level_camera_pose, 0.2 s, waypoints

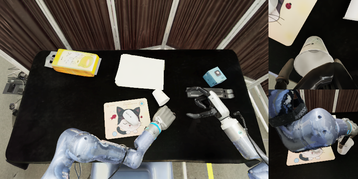R 208 555 166, -100 4 4, 4 -19 98, 82, tips -21 77 134, -33 144 142, -31 77 86, -48 80 77, -59 83 58. L 141 776 130, 12 98 -14, 76 0 65, 80, tips 11 82 130, 26 152 141, 27 84 83, 38 88 64, 54 84 56. Camera 854, -1 93 37, 100 1 0
R552639292400504504504481598082t500500500i500500500m500500500r500500500l500500500 L535694282512598486576500565080t500500500i500500500m500500500r500500500l500500500

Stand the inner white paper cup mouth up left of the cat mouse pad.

R552642293401507511510486599089 L535687283512598486576500565087t500501500i500499500
